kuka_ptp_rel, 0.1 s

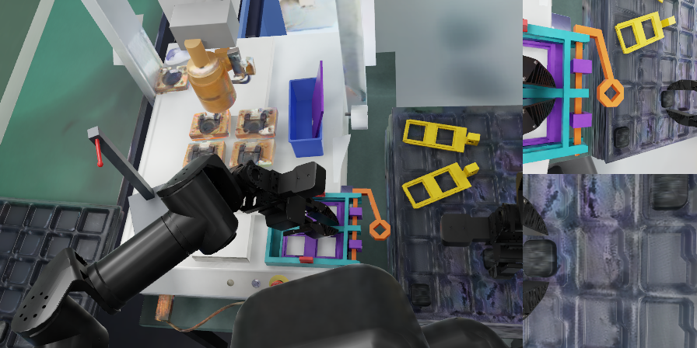R joints -78 -88 109 -142 -30 65 26, 253 -357 -41, 7 0 -100, 94 -33 7, 48. L joints -67 30 -79 -102 22 38 -57, 382 -76 38, -21 -56 -80, -93 36 -1, 11. Camera -1 -9 967, 50 3 -86, -25 -95 -18

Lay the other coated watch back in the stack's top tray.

R: PTP_REL {A1 -0.01, A2 0.07, A3 -0.01, A4 0.10, A5 -0.02, A6 0.01, A7 0.00}
R: GRIP(57.9)
L: GRIP(0.0)
